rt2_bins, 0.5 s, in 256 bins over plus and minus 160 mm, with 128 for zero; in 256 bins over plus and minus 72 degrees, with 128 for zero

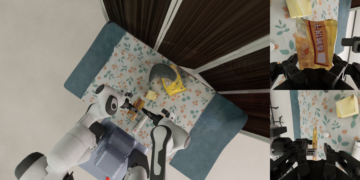R 474 10 246, 0 71 -71, 0 -71 -71, 41. L 440 77 184, 0 -71 -70, 0 -70 71, 85. Camera 518 121 1217, 3 3 -100, 56 -83 0

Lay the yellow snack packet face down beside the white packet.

0 127 154 105 128 128 128 130 128 128 128 128 128 128 1
